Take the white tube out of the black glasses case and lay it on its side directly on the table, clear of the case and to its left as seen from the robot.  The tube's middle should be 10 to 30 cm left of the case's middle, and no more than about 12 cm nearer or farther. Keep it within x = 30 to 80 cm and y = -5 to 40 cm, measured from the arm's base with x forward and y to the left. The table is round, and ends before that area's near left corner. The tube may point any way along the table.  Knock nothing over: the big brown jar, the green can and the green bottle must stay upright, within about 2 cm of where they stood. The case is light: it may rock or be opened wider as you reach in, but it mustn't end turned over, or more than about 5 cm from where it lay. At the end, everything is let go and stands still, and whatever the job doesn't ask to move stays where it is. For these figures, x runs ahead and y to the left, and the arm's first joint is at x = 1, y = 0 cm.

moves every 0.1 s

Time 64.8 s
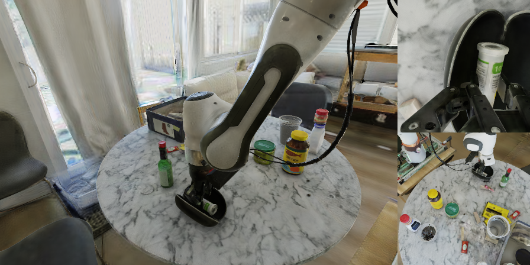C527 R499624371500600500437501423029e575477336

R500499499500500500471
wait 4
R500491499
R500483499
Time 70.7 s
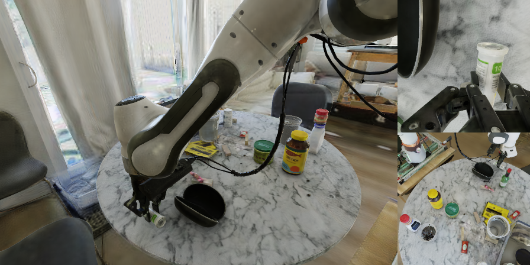C527 R462623360501600497437498422029e558493336

R494510505504501501490
R494510506504501502490
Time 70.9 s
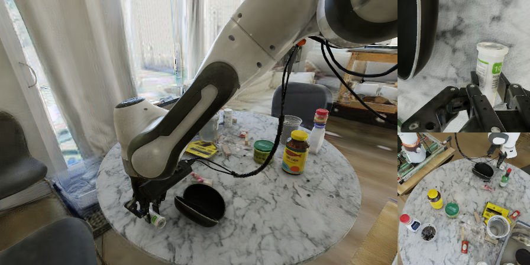C527 R462624360502600497437498422029e557494337

R494509506504500502490
R494507506504500502490
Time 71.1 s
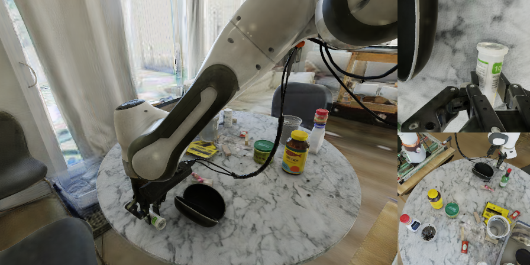C527 R462625360502600497437499422029e557495337

R494505505504500502490
R494504505504501502490
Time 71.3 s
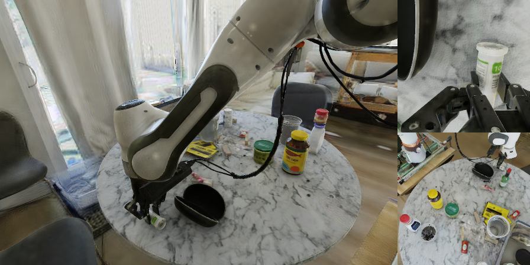C527 R461625360502600497437499422029e557495337

R495504505504501502490
R495504505504501502490
R495504505504501502490
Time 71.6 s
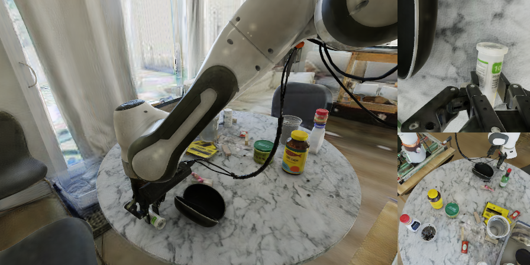C527 R461625360501600498437499422029e557495336

R496504503503500501490
R498503502
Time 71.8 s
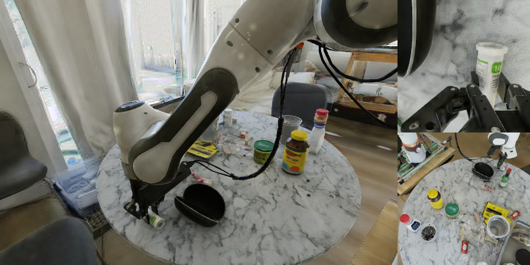C527 R460626361501600500437500422029e556495336

R499503501
R499502501
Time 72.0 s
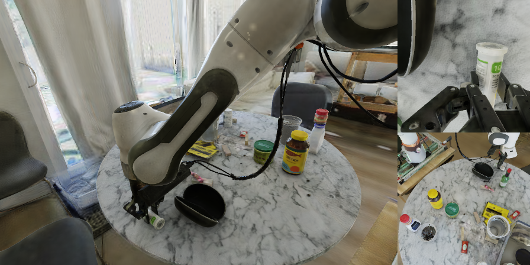C527 R460626361501600500437501422029e556495336

R499502501
R500502501
R500502500
R500502500500500500520
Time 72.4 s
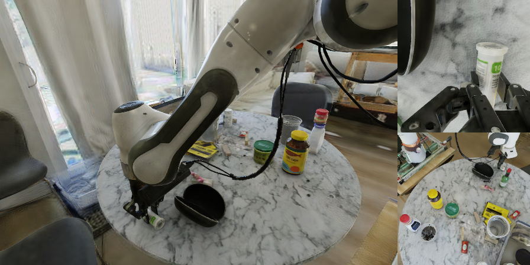C527 R460626361500600500437501422029e556495336

R500502500500500500520
R500502500500500500520
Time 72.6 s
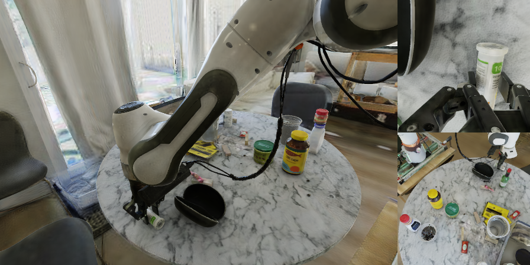C527 R460626361500600500437501422035e556495336

R500501500500500500514
R500497500500500500505
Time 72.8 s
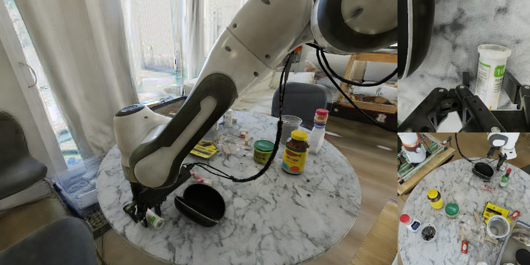C527 R460628361501600500437500422049e556496336

R499494500
R500493500
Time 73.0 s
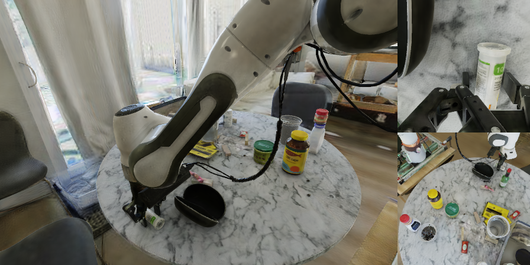C527 R460627361500600500437500422049e556496336

R501495499
R503496498
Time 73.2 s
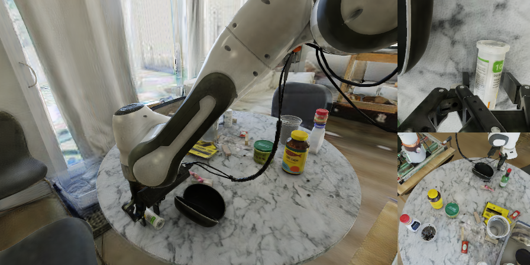C527 R459627361500600500437500422049e556496336

R504497498
R504497498
R504497499
R504487499499500500513
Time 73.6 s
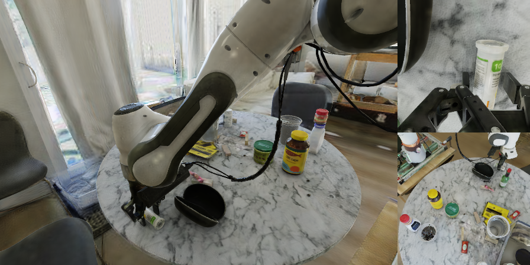C527 R459627361500600501437500422050e556496336

R504478499499500499513
R505457498499500499538
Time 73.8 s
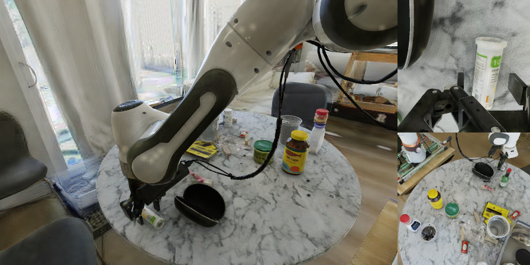C527 R459624362500600501437501422061e556495336

R506440497499500499529
R506427495498500499526
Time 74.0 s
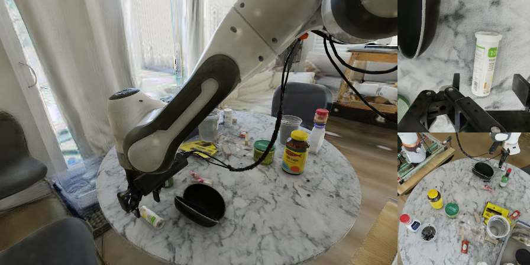C527 R458615362500600502437502422073e559491334

R507422494498500500520
R508445494497500500511
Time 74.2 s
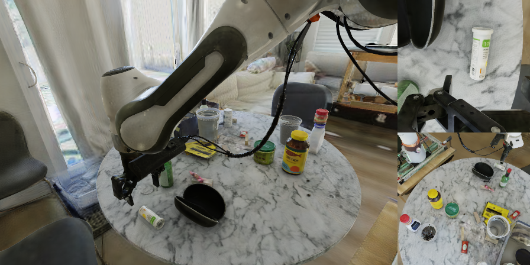C527 R458603362500600503436502423087e562486332

R508470494497499500500
R509494494496499499500
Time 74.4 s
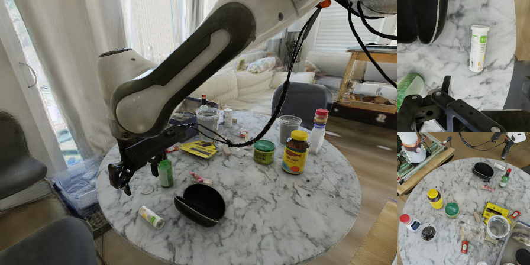C527 R458597362499600504436503423089e565483331

R507506495496499499500
R506509495496499499500
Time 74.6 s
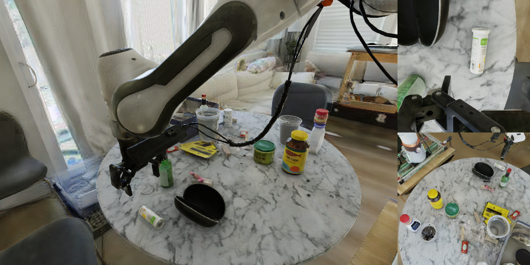C527 R459597362500600503436503423089e565483331

R504506496496499500500
R501504497496499500500
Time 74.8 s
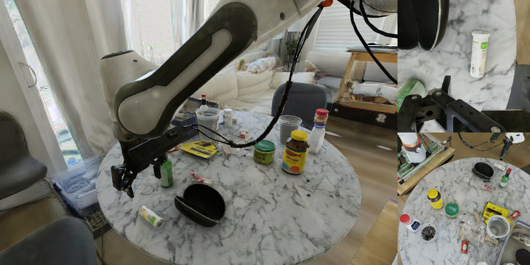C527 R460598361501600502436502423089e565483331

R499502499497499501500
R498501500
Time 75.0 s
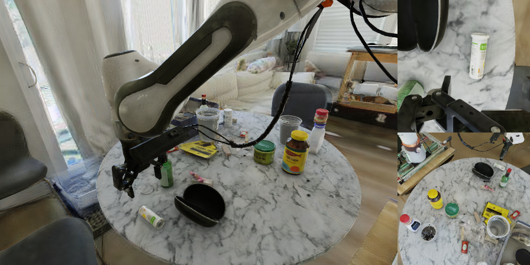C527 R460598361500600500436500423089e565483332

R498501500
R498502499
